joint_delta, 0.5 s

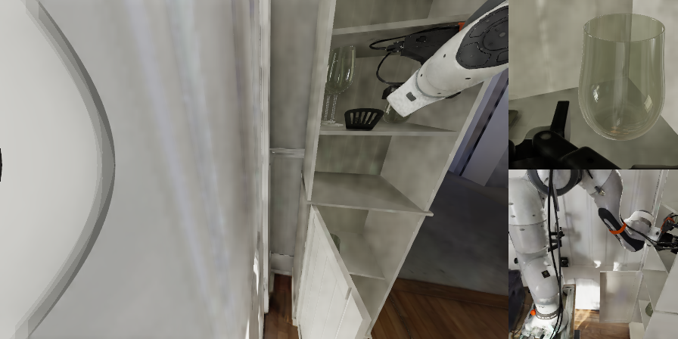R joints 34 3 -16 -128 -110 129 -44, 672 74 705, 85 -48 -21, -49 -87 -2, 88. Camera 122 561 704, 92 1 -38, 0 -100 -3

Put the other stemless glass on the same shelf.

R491508504517502507479501
